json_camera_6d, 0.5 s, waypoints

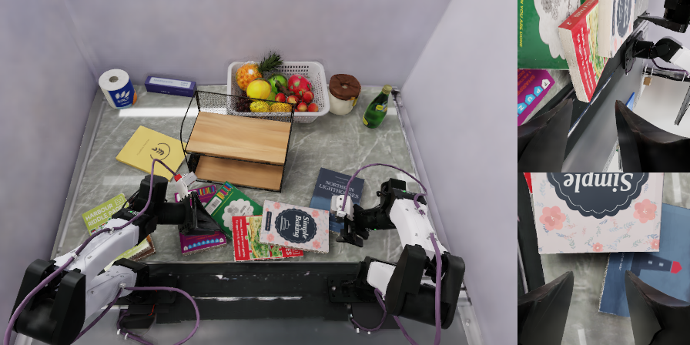R 231 163 955, -73 23 64, 12 -88 46, 56. L -125 147 908, 86 9 50, 50 -35 -79, 47. Camera 969, 2 -51 -86
{"right": {"position": [0.231, 0.163, 0.955], "rotation": [-0.672, -0.409, -0.617, 0.119, -0.882, 0.455], "gripper": 0.056}, "left": {"position": [-0.125, 0.147, 0.908], "rotation": [-0.105, -0.932, 0.347, 0.499, -0.351, -0.792], "gripper": 0.047}}

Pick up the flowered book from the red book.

{"right": {"position": [0.227, 0.165, 0.953], "rotation": [-0.658, -0.420, -0.625, 0.119, -0.878, 0.464], "gripper": 0.055}, "left": {"position": [-0.125, 0.146, 0.909], "rotation": [-0.106, -0.932, 0.346, 0.503, -0.351, -0.790], "gripper": 0.046}}
